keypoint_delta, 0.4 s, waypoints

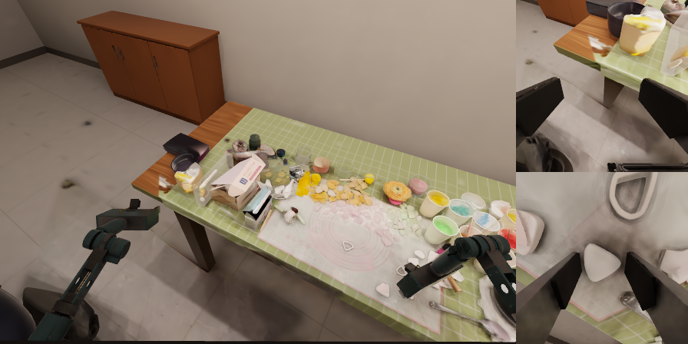R 476 809 259, 1 100 0, 93 -1 38, 46. L -403 731 503, 0 65 76, 100 1 0, 80. Base. Camera 824, 0 73 69, 100 0 0

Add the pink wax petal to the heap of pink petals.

R496485497505500500497501496 L500500500495500500504500500
